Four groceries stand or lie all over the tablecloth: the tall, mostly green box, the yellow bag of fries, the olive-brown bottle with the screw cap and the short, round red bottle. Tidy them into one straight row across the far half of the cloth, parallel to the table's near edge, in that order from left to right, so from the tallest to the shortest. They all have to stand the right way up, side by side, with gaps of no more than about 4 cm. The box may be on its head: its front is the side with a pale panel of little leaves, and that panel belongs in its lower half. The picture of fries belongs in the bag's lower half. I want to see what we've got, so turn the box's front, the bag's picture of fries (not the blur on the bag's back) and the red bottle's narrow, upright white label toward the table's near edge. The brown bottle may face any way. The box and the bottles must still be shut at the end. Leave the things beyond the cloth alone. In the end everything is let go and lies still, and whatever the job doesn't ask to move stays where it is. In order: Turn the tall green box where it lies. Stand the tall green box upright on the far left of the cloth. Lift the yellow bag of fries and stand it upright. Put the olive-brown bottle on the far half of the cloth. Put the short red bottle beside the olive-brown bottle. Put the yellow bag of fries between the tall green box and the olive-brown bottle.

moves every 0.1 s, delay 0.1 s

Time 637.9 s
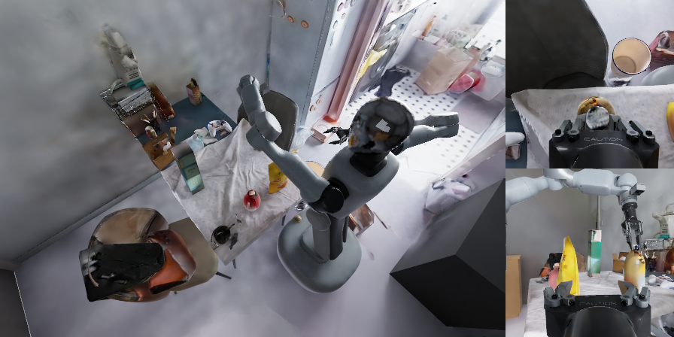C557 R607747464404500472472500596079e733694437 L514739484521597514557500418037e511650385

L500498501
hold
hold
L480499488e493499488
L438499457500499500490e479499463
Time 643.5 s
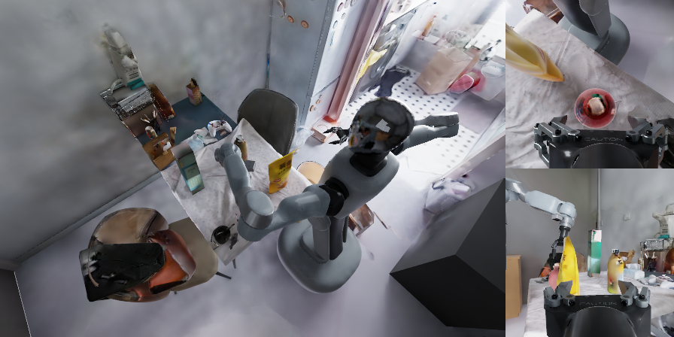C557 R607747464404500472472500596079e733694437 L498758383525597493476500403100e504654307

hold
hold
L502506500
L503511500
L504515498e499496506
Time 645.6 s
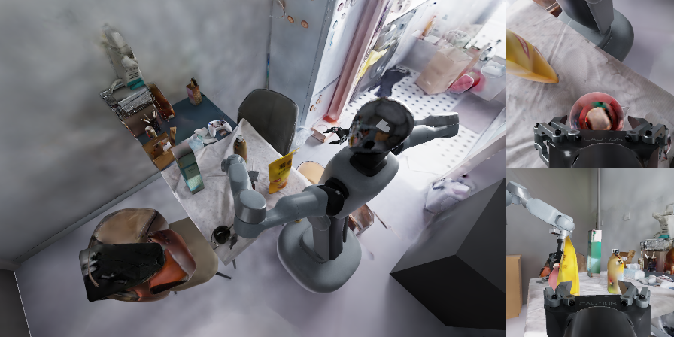C557 R607747464404500472472500596079e733694437 L503777381525597494476500403091e500659310

L501500500500500500460
L500500500500500500460
L500500500500500500460
L500500500500500500460
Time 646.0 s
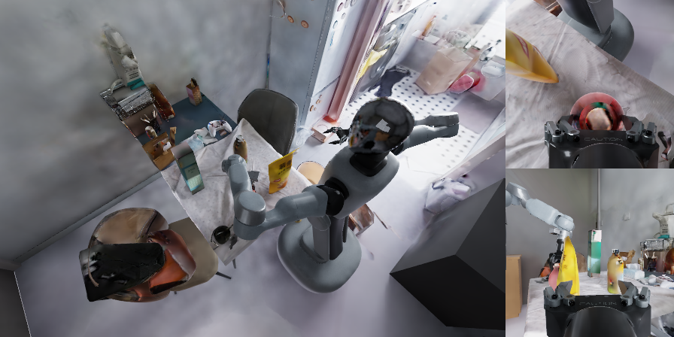C557 R607747464404500472472500596079e733694437 L503777382525597494476500403081e500660309

L500498500
L500496500
L500491500
L500488501
L499486501
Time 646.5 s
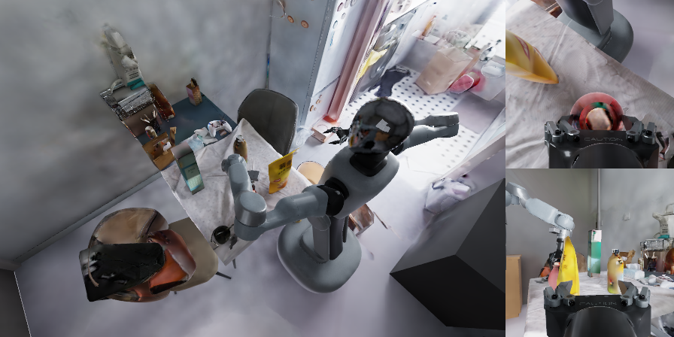C557 R607747464404500472472500596079e733694437 L503774381525597494476500403081e501659308

L499485501
L499486501
L499492501
L500497500
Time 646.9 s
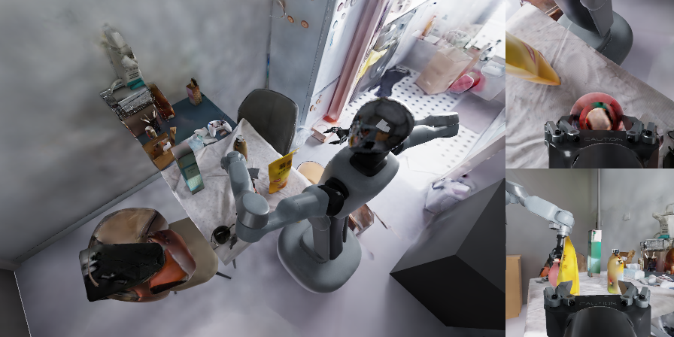C557 R607747464404500472472500596079e733694437 L503770381525597494476500403081e502658307

hold
hold
L499498501
L499498501
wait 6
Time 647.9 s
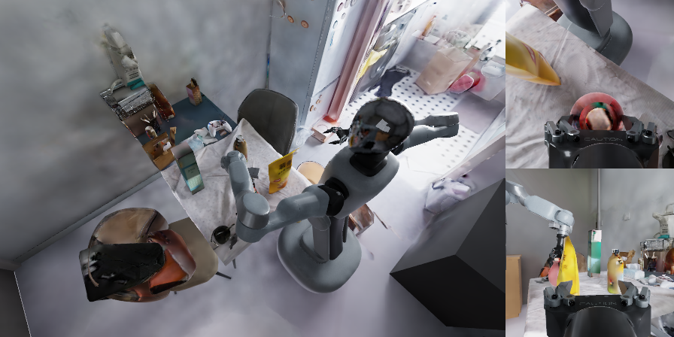C557 R607747464404500472472500596079e733694437 L503769381525597494476500403081e502657308

L497498506499498501490e499495507
L490492523499492503490e497487523
L484486548499485505490e495479544
L486483575500482506490e493476564
L498485597501481505490e494481580
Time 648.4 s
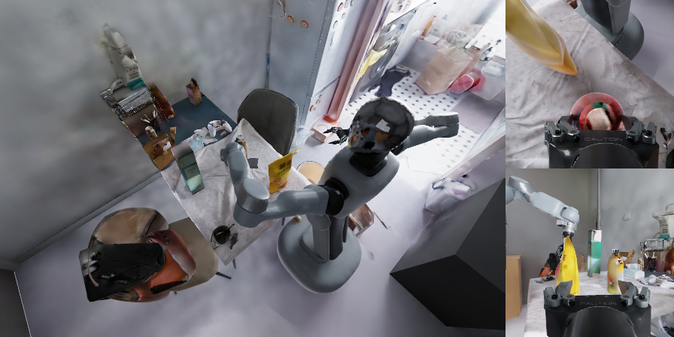C557 R607747464404500472472500596079e733694437 L500765395522597495491497400081e501652321

L517491610502482503490e497490589
L538498610502484499490e500502589
L553504598502487496490e504511580
L553506576501490495490e506514563
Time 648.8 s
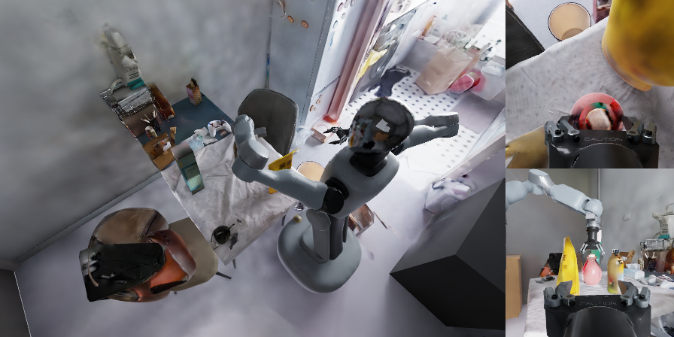C557 R607747464404500472472500596079e733694437 L514763442522597503519499402081e500649356

L537505545500494497490e505511538
L513502518e502505514
L500501504
L498501500
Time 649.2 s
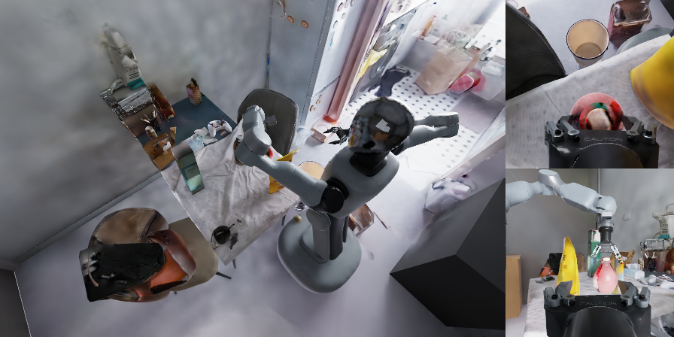C557 R607747464404500472472500596079e733694437 L524764454524597504524498403081e502652369

L499501500
hold
L496502508501495499490e500502503
L486506527501483499490e502506513
L472512547501470500490e505510526
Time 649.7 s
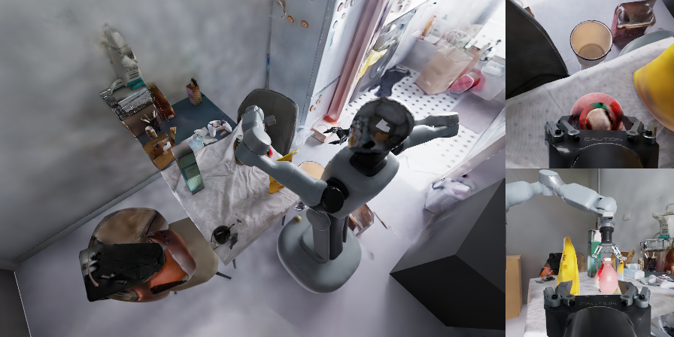C557 R607747464404500472472500596079e733694437 L522765458525596507535498406081e502653372

L462514555501465501490e508512532
L459512547501468502490e508512528
L469508530501478502490e505509519
L485503513500491501490e502504508
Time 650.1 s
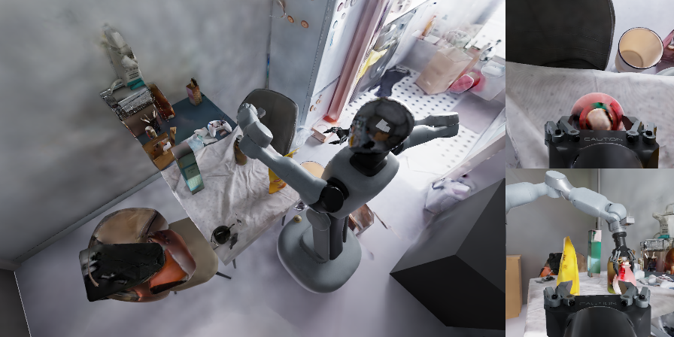C557 R607747464404500472472500596079e733694437 L509770476518597518571500430081e504657381

L496500503
hold
hold
hold
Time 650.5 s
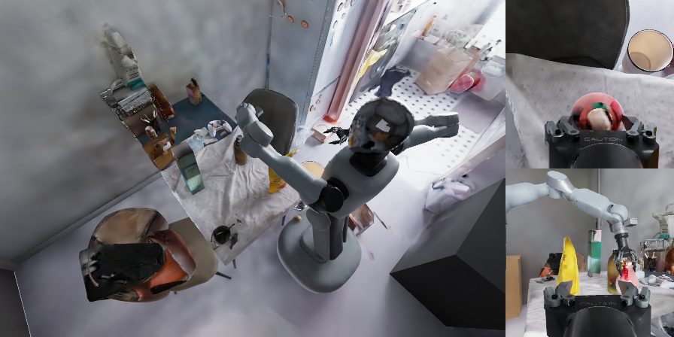C557 R607747464404500472472500596079e733694437 L508771477518597518572499431081e504659383

L500505501
L501511502
L501513502
L501510501
L500507501
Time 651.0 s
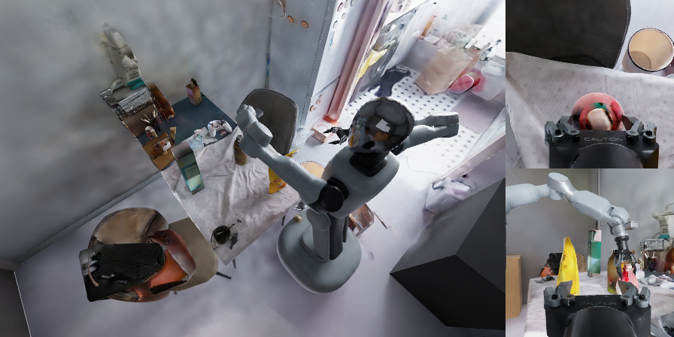C557 R607747464404500472472500596079e733694437 L508775477518597518572499431081e504660384

L500507500
L500505500
L500503500
L499501501500500500521
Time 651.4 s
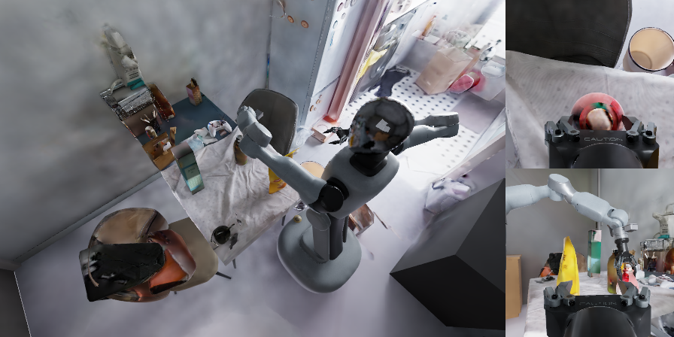C557 R607747464404500472472500596079e733694437 L508777477518597518572499431081e504661384

L499501500500500500521
L500501500500500500518
L501502499500501500506
L500502499
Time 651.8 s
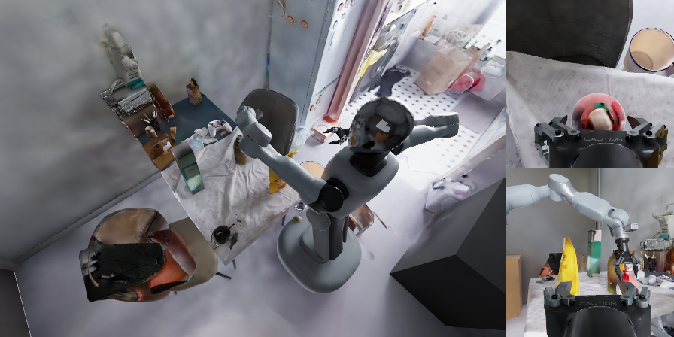C557 R607747464404500472472500596079e733694437 L508776478518597519572500430100e504661385

L500502498
L500502498e503497502
L499496497e503493500
L497488498
